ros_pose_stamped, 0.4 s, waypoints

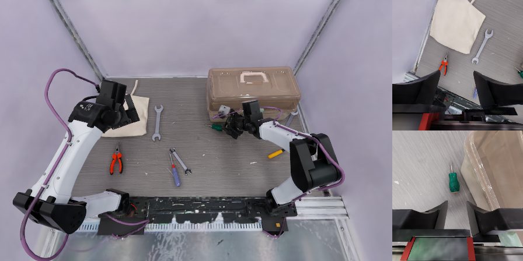R 360 -159 62, 46 54 -70, 87 -45 22, 52. L 282 294 248, 58 31 -75, 42 -91 -5, 90. Camera -112 -5 864, 49 1 -87, 0 -100 -1
right_pose: {position: {x: 0.3596, y: -0.1591, z: 0.0624}, orientation: {x: -0.764, y: -0.515, z: -0.373, w: 0.105}}
right_gripper: {position: 0.0522}
left_pose: {position: {x: 0.2823, y: 0.2938, z: 0.2484}, orientation: {x: -0.916, y: -0.190, z: -0.340, w: 0.100}}
left_gripper: {position: 0.0902}

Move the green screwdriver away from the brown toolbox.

right_pose: {position: {x: 0.3671, y: -0.1369, z: 0.0732}, orientation: {x: -0.699, y: -0.567, z: -0.416, w: 0.126}}
right_gripper: {position: 0.0523}
left_pose: {position: {x: 0.2824, y: 0.2939, z: 0.2485}, orientation: {x: -0.915, y: -0.190, z: -0.341, w: 0.100}}
